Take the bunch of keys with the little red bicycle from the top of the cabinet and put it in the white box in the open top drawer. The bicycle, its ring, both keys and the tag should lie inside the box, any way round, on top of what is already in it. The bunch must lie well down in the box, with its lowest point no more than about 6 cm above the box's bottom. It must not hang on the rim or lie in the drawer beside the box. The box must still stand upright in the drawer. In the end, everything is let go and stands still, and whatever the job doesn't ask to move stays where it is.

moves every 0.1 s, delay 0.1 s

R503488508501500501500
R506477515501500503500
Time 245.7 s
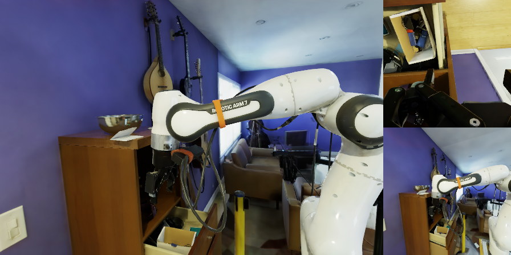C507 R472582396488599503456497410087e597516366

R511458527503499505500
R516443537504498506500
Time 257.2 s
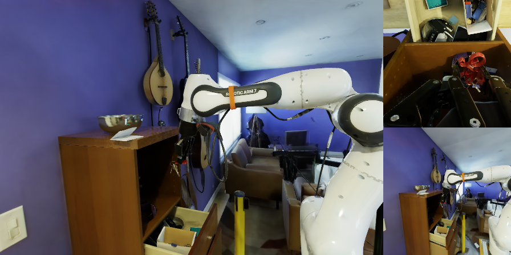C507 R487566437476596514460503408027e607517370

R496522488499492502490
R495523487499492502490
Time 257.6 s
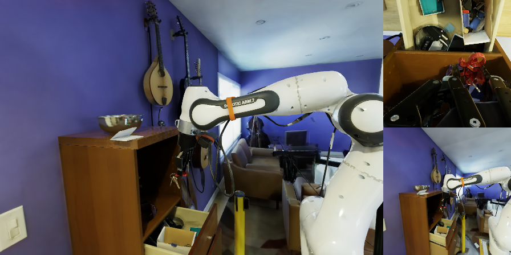C507 R487577434478597512465504406027e607517370

R494522489498492502490
R492524489498492502490
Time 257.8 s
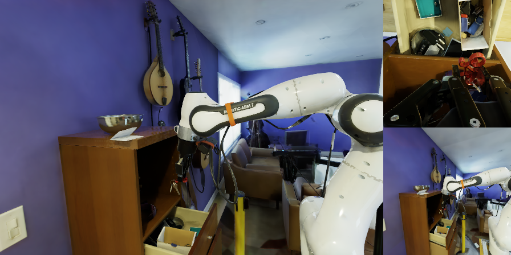C507 R487583432479597511468504405027e607517370

R490526489497492502490
R489532488497492501490
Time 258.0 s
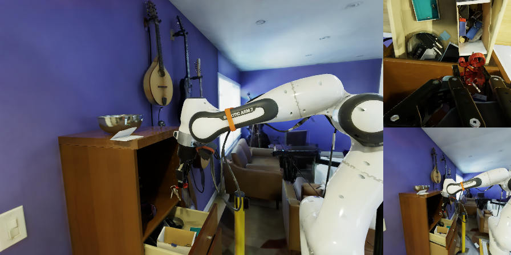C507 R487588431480597510471504404027e607517370

R489524491497493502490
R489525491497493502490
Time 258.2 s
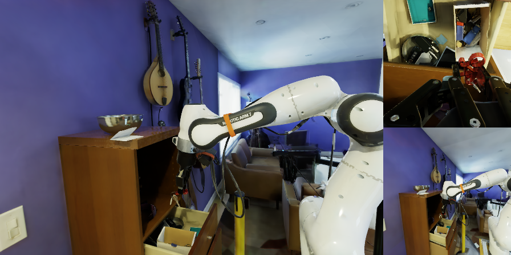C507 R486595429482598509474504404027e605517371

R488527491497494502490
R488529490497494502490
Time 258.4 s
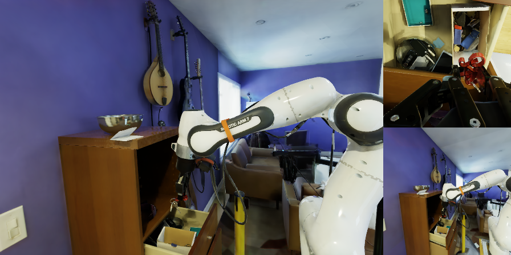C507 R486600428482598508476503403027e604516371

R488523492497495502490
R488520493498496503490
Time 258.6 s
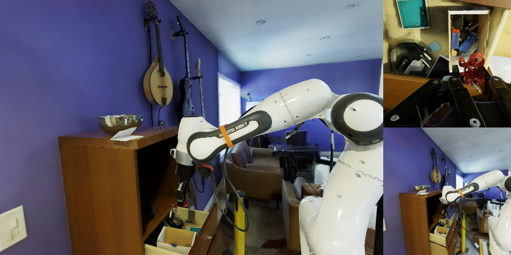C507 R485606426484598507478503403027e602516372

R488515495498497504490
R489511495498497504490
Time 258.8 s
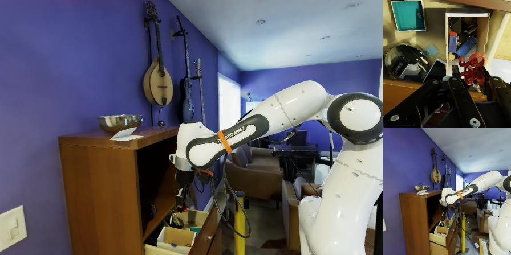C507 R485610425484598506478503402027e601516373

R489508495498498504490
R489505496498498504490
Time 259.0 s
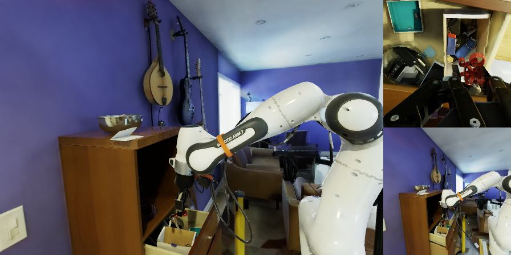C507 R485613424484599506479503402027e600516373

R489502497498498504490
R489501498498499504490
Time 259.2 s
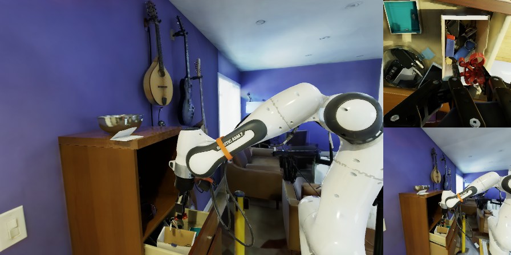C507 R485615424484599506479502402027e599516373

R489500498499499504490
R489499498499499504490
